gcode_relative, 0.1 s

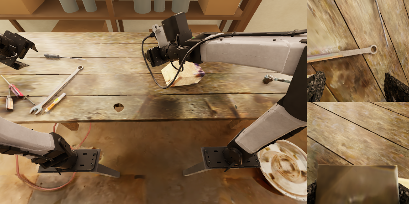R 392 -23 181, 66 43 -61, 53 -85 -2, 70. L 350 473 209, 55 13 -83, 76 -49 43, 65. Camera -89 0 555, 54 -2 -84, -2 -100 1

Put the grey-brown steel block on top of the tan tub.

T1 G91 G1 X6.1 Y-13.5 Z0.4 A0.0 B0.0 C-1.9 S29.0
T2 G91 G1 X0.0 Y0.0 Z0.0 A0.0 B0.0 C0.0 S66.1
